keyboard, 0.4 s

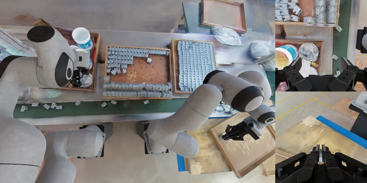R 700 836 -102, -54 66 -52, -69 1 73, 6. L -238 645 241, 0 100 0, 4 0 -100, 85. Camera 960, 10 96 24, 99 -10 0

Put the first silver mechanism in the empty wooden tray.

R> d50 r5 s26 k2 q9 j1 x6
